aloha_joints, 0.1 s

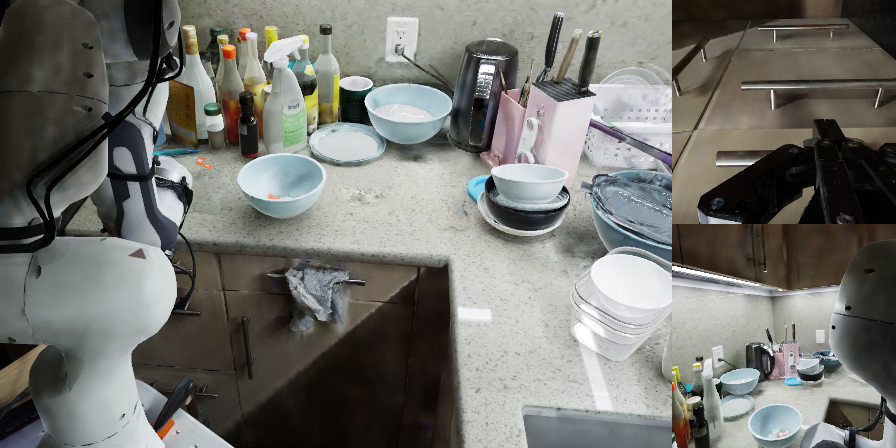R joints 35 36 1 -130 -85 177 93, 349 356 -88, 19 9 -98, -49 87 -1, 0. Camera -208 -515 766, 65 47 -60, 58 -81 0
[0.619, 0.634, 0.015, -2.264, -1.486, 3.087, 1.627, 0.00]

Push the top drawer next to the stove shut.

[0.598, 0.672, 0.029, -2.207, -1.443, 3.095, 1.574, 0.01]
